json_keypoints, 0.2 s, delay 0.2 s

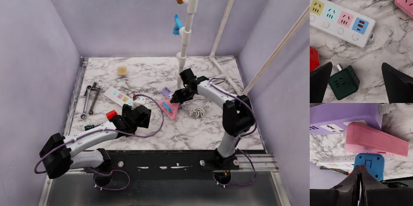R 335 -77 92, 18 31 -93, -90 -33 -28, 0. L 228 130 110, 75 -9 -66, -20 -98 -9, 87. Camera -168 40 952, 50 -1 -87, -1 -100 0
{"right": {"points": [313.7, -114.1, 204.4, 344.4, -74.0, 95.1, 326.4, -80.7, 89.4]}, "left": {"points": [138.0, 140.5, 188.5, 217.5, 77.4, 105.1, 238.4, 181.8, 114.6]}}

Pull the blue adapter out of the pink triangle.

{"right": {"points": [317.8, -113.3, 201.3, 348.7, -69.6, 93.4, 330.6, -75.9, 87.5]}, "left": {"points": [181.9, 110.0, 192.6, 235.3, 25.1, 107.8, 286.1, 119.2, 113.1]}}
